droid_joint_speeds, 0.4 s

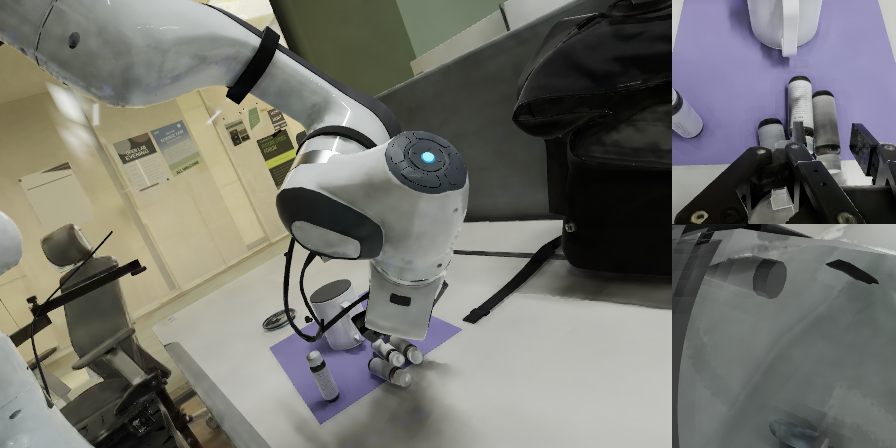R joints -64 43 27 -115 27 128 41, 478 -202 65, 15 68 -72, 97 -23 -1, 40. Camera 174 -697 364, 48 85 -20, 76 -52 -38

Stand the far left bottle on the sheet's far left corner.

[-0.03, 0.02, 0.02, 0.00, -0.01, 0.00, 0.00, 0.55]
